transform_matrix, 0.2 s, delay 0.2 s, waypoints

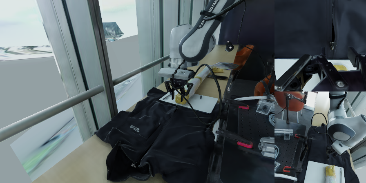R 557 16 94, 0 1 -100, 100 3 0, 45. Camera 328 621 443, 58 -70 -42, -79 -60 -8
matrix: -0.029 1.000 -0.005 0.557 1.000 0.029 0.011 0.016 0.011 -0.004 -1.000 0.094; gripper: 0.045

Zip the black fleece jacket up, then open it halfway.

matrix: -0.036 0.999 -0.006 0.561 0.999 0.036 0.002 0.016 0.003 -0.006 -1.000 0.086
